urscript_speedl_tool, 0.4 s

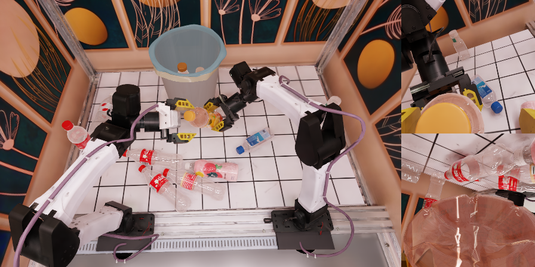R 17 668 423, -79 55 -28, 46 23 -86, 56. L -40 552 347, 96 23 15, 5 38 -92, 71. Camera 855, -2 87 49, 100 2 0

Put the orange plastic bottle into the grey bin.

speedl(in_tool([0.000, 0.000, 0.000, 0.00, 0.00, 0.00]), a=5) # right
rq_move(137) # right
speedl(in_tool([0.000, -0.001, -0.001, -0.01, -0.01, 0.01]), a=5) # left
rq_move(87) # left
